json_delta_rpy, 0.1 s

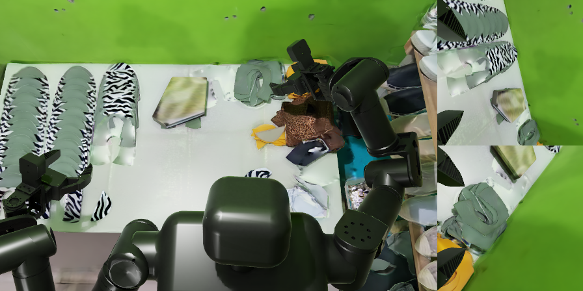R 557 -143 174, 49 41 -77, 67 -75 2, 88. L 264 443 234, 76 -30 -57, -38 -93 -2, 94. Camera -24 45 1207, 32 1 -95, 1 -100 0

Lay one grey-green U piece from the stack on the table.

{"right": {"position": {"x": 3.3, "y": 0.6, "z": -6.6}, "rotation": {"roll": -0.1, "pitch": 0.1, "yaw": -4.2}, "grip": 0.73}}
